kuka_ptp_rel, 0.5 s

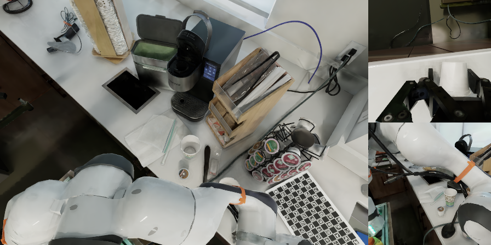R joints -26 38 -33 -96 20 118 -59, 367 -509 319, -12 12 -98, 14 98 10, 52. Camera 298 -288 1166, 35 28 -89, 63 -77 0

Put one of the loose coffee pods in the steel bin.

PTP_REL {A1 -0.16, A2 0.01, A3 0.21, A4 0.24, A5 -0.38, A6 -0.20, A7 0.38}
GRIP(0.3)
